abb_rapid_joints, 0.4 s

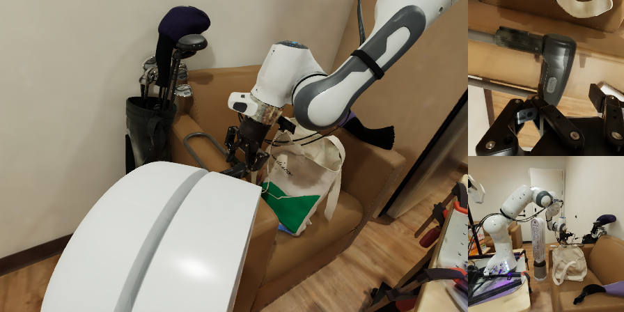R joints -8 47 29 -108 -31 159 -48, 615 268 59, 15 21 -97, -99 6 -14, 65. Camera 271 668 486, 54 -60 -59, -69 -71 9
MoveAbsJ [-8.1,47.0,29.3,-107.8,-30.6,159.3,-48.2], vmax, fine, tool0;
g_MoveTo 64.6;

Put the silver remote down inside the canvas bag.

MoveAbsJ [10.0,34.5,13.4,-117.2,-49.9,162.3,-33.6], vmax, fine, tool0;
g_MoveTo 63.9;
